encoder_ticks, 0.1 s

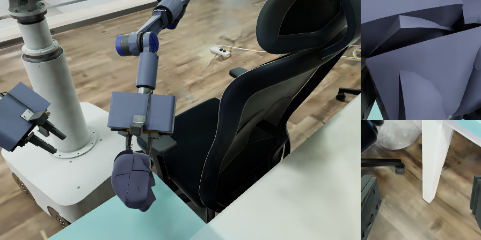R joints 9 26 3 -138 17 55 63, 374 -299 875, 63 34 -70, 48 -88 1, 41. L joints -20 108 -5 -54 -48 37 -19, 566 -217 873, 38 -66 -64, -87 -50 0, 38. Camera 906 -510 1353, -46 62 -64, 80 60 0
2152,2344,2083,483,2242,2673,2761,41,1819,3274,1994,1435,1504,2470,1826,38

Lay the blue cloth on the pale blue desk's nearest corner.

2152,2344,2083,483,2242,2673,2761,41,1828,3284,2003,1464,1494,2449,1842,22
